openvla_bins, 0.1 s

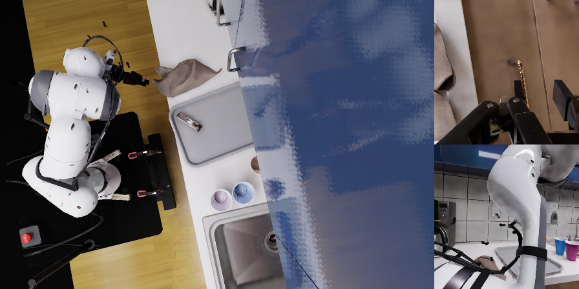R -351 -301 1248, 79 18 58, -59 4 80, 33. Camera 1362, 0 -6 -100

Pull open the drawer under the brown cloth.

131 124 132 126 129 125 100
